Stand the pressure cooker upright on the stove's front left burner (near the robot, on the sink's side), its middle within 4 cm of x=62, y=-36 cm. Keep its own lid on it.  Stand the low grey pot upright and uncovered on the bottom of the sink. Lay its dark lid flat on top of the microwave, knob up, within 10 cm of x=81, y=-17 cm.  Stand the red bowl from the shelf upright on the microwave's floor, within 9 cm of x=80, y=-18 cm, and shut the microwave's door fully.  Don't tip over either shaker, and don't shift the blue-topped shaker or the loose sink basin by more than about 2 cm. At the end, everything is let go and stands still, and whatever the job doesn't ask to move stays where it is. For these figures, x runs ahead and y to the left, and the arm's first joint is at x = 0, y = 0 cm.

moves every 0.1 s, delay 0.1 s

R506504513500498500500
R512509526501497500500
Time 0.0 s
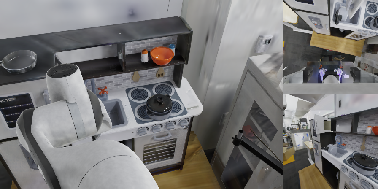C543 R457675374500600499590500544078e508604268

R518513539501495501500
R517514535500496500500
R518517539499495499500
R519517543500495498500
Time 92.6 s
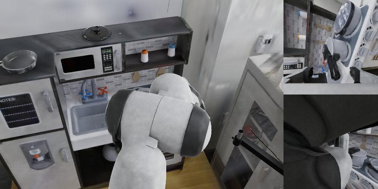C543 R517722451455537581529592474076e510611345

R527497525487497479500
R530501529488494479500
R530505532489491480500
R531511534490489480500
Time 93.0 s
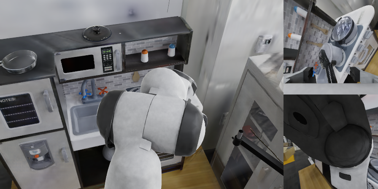C543 R524717454462557573550579464076e506609344

R531517536490488480500
R531521537490487480500
R531522538490486480500
R531521539491486480500
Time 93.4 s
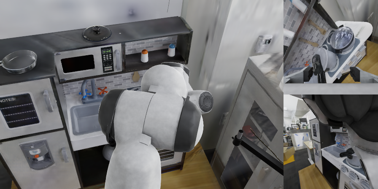C543 R533716461467571561570562466076e506612348

R531520539491486480500
R530519539491486480500
R530519538491485481500
R529519538490485481500
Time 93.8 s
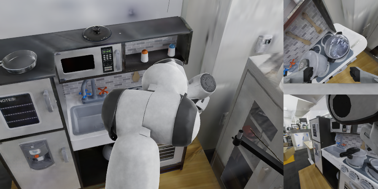C543 R543718470476584549588540474076e507619356

R530519537490484481500
R530519537490484481500
R530519538490484481500
R528520536490486482500
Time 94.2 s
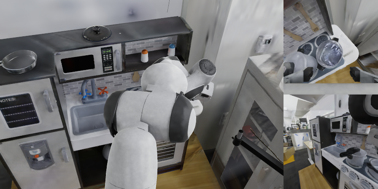C543 R550719477486590540596522485076e507625362

R521519531492489486500
R514524526493492490500
R508527522495494493500
R506527519495496494500
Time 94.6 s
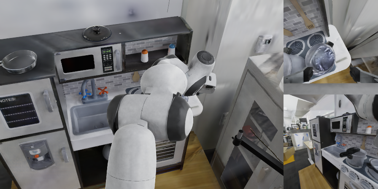C543 R557721483494594534600508495076e507633368

R505526517496497495500
R504524515496497496500
R503522513496497496500
R503521513496497497500
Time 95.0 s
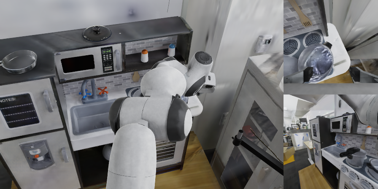C543 R558725486497595532600503498076e508638371

R503521512496497497500
R503520512496498497500
R502518510497498497500
R501516508497499498500
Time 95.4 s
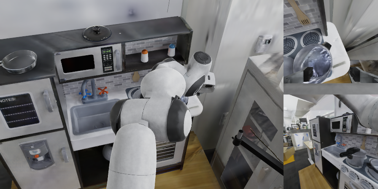C543 R559727488499595531600502499076e508641372

R500514507497499499500
R500513506
R500513506
R500512506
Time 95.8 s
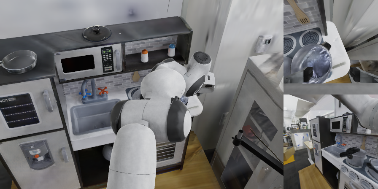C543 R559728488499595530600501500076e508643373

R500509505
R499504504
R499499502
R499496500
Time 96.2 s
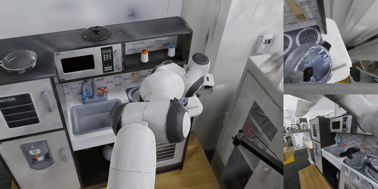C543 R559732490500596528600500500076e508646375

R500496498
R500497497
R500498497
R499499497
